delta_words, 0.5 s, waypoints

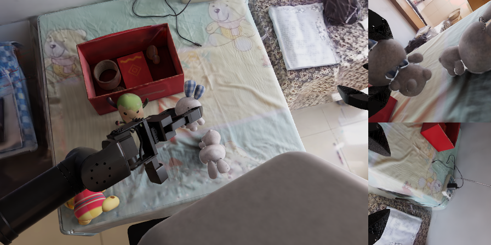R 408 637 337, -50 58 64, 79 1 61, 92. L 23 766 300, 64 49 58, -72 66 23, 65. Camera 868, 0 95 32, 100 0 0

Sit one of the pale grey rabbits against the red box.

L right 18 down 8 away 28 tipaway 2 tipright 3 close 41
